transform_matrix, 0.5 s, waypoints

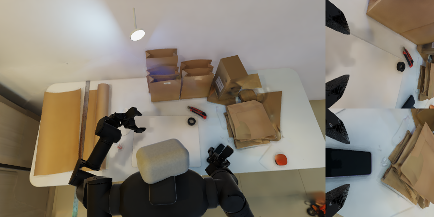R 211 -377 49, 39 -42 -82, -74 -68 0, 92. L 444 102 114, 17 -64 -74, -97 -26 0, 92. Camera 19 -11 1317, 39 -1 -92, -6 -100 -2
right matrix: 0.550 -0.738 0.392 0.211 -0.603 -0.675 -0.425 -0.377 0.578 -0.003 -0.816 0.049; gripper: 0.092
left matrix: 0.191 -0.966 0.175 0.444 -0.720 -0.259 -0.644 0.102 0.668 -0.003 -0.744 0.114; gripper: 0.092

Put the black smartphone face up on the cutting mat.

right matrix: 0.546 -0.744 0.385 0.209 -0.609 -0.668 -0.428 -0.372 0.576 -0.001 -0.818 0.008
left matrix: 0.190 -0.966 0.175 0.444 -0.720 -0.258 -0.645 0.102 0.668 -0.004 -0.744 0.114
